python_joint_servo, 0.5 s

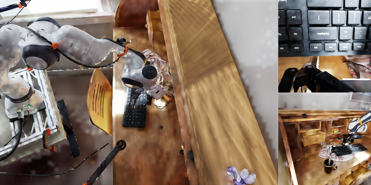R joints -20 48 -6 -88 19 139 -7, 658 -285 16, 11 10 -99, 51 85 14, 88. Camera 391 -693 1015, 19 41 -89, 90 -44 -1
arm.servo_j([-0.352, 0.835, -0.107, -1.536, 0.331, 2.427, -0.126])
arm.gripper.move(0.088)

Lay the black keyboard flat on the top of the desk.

arm.servo_j([-0.363, 0.721, -0.095, -1.735, 0.339, 2.399, -0.170])
arm.gripper.move(0.089)
